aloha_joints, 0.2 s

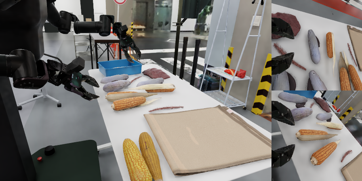R joints 52 -10 22 -136 -35 17 -19, 245 -43 67, 76 29 -59, -12 -82 -56, 57. L joints -26 53 -27 -94 -3 8 -60, 527 254 132, 35 -53 -77, -93 -7 -37, 40. Camera 189 -874 426, 26 88 -40, 96 -28 0
[-0.457, 0.929, -0.469, -1.632, -0.055, 0.140, -1.053, 0.42, 0.912, -0.168, 0.376, -2.380, -0.608, 0.295, -0.328, 0.60]

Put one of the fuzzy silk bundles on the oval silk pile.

[-0.661, 0.858, -0.609, -1.464, -0.173, 0.014, -1.239, 0.36, 0.887, -0.221, 0.403, -2.369, -0.635, 0.261, -0.361, 0.59]
